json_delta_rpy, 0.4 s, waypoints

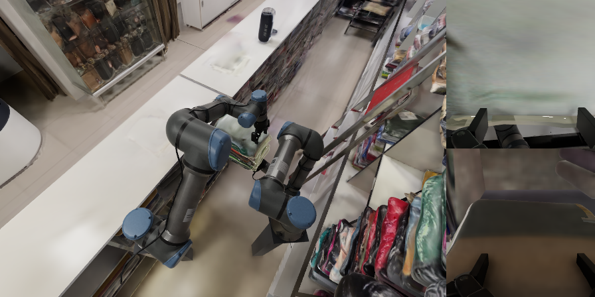R 532 -185 123, 57 76 31, -80 60 0, 88. L 483 -263 328, -13 -15 -98, 73 -68 1, 88. Camera -197 1 1326, 53 -3 -85, -7 -100 0

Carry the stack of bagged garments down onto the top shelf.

{"right": {"position": {"x": 2.1, "y": -3.1, "z": -26.1}, "rotation": {"roll": 0.3, "pitch": 0.2, "yaw": -0.1}}, "left": {"position": {"x": 1.7, "y": -2.0, "z": -29.2}, "rotation": {"roll": 0.0, "pitch": 0.2, "yaw": 0.0}}}
